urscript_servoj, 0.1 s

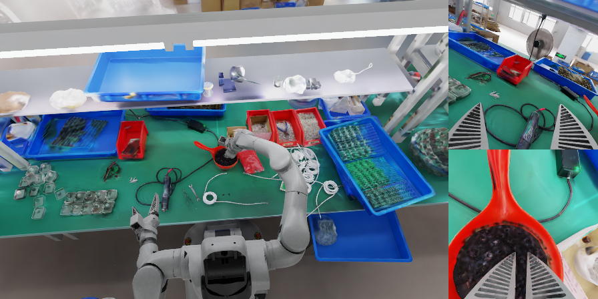R joints 23 -17 -124 -61 80 -35 17, 689 -63 65, 34 23 -91, 85 -49 19, 14. L joints 145 2 -20 -162 -43 15 16, 346 362 231, 91 22 -36, 34 -89 30, 119. Camera -148 -3 1407, 54 -3 -84, -8 -100 -2
servoj([0.4060, -0.2980, -2.1692, -1.0667, 1.3912, -0.6165, 0.3039]) # right
rq_move(225) # right
servoj([2.5244, 0.0378, -0.3540, -2.8338, -0.7568, 0.2582, 0.2875]) # left
rq_move(2) # left

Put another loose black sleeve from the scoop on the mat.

servoj([0.3952, -0.2875, -2.1699, -1.0469, 1.3871, -0.6110, 0.3104]) # right
